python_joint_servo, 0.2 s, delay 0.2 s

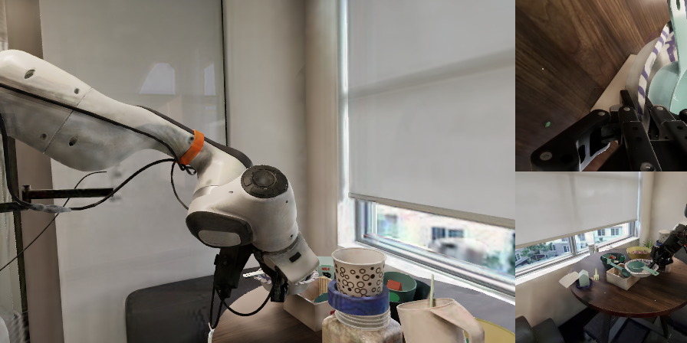R joints 3 -15 -2 -140 52 140 3, 537 91 107, 39 53 -75, 47 59 66, 12. Camera 162 -555 412, 44 89 -7, 89 -45 -2
arm.servo_j([0.056, -0.260, -0.043, -2.439, 0.902, 2.441, 0.051])
arm.gripper.move(0.012)

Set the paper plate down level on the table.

arm.servo_j([0.076, -0.360, -0.085, -2.594, 0.972, 2.425, -0.153])
